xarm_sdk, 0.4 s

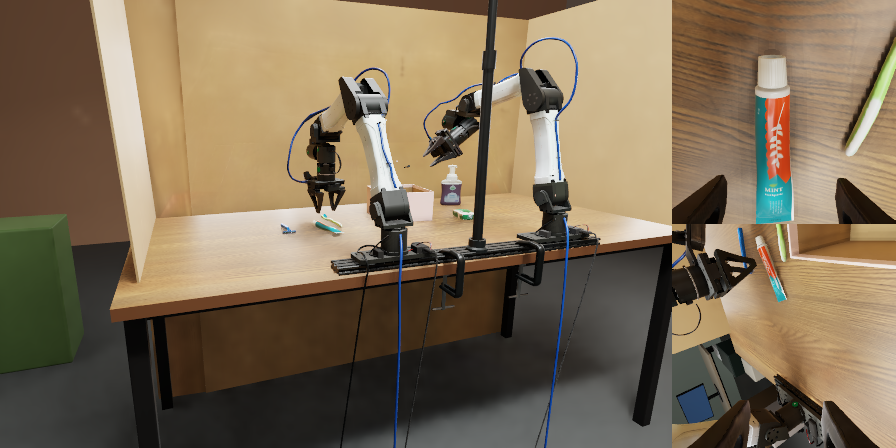R 343 -61 220, 0 82 -57, -18 -56 -81, 39. L 394 282 68, 4 0 -100, 27 -96 1, 55. Camera -877 726 337, 91 -34 -23, -35 -94 0
right.set_servo_cartesian([343.1, -60.8, 220.5, -125.4, 8.6, -6.0])
right.set_gripper_position(346)
left.set_servo_cartesian([394.0, 281.6, 68.4, 179.2, -1.9, 15.6])
left.set_gripper_position(488)

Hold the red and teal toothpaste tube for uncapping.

right.set_servo_cartesian([343.0, -60.8, 220.6, -125.4, 8.7, -5.9])
right.set_gripper_position(350)
left.set_servo_cartesian([381.3, 283.4, 31.1, 179.5, 0.6, 15.4])
left.set_gripper_position(496)
